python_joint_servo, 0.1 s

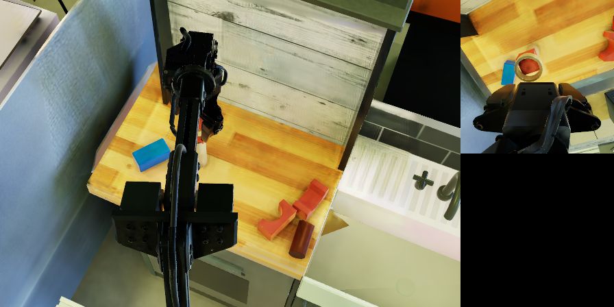R joints 23 23 -6 6 75 42, 340 155 172, -8 5 -100, -37 -93 -2, 52. Camera -35 -73 912, 41 19 -89, 42 -91 0
arm.servo_j([0.401, 0.399, -0.102, 0.098, 1.312, 0.733])
arm.gripper.move(0.052)

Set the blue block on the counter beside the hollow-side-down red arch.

arm.servo_j([0.504, 0.435, -0.116, 0.063, 1.265, 0.933])
